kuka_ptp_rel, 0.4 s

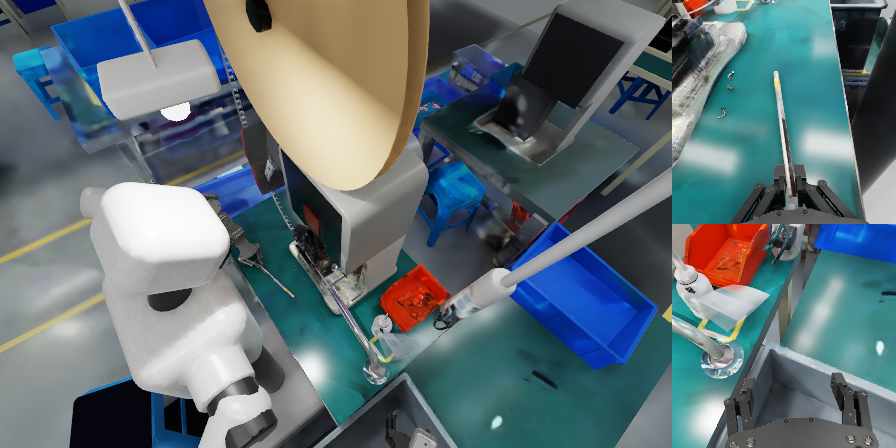R joints -55 24 57 -118 23 23 59, 257 -434 152, 75 31 -59, 39 -92 1, 72. L joints 45 59 -3 -98 -27 -28 -60, 185 218 17, 13 -90 -41, -99 -14 0, 9. Camera 109 -334 1049, 32 43 -84, 80 -60 0

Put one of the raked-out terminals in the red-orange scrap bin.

L: PTP_REL {A1 7.22, A2 4.17, A3 -5.64, A4 -4.57, A5 -3.33, A6 0.75, A7 2.31}
L: GRIP(25.6)
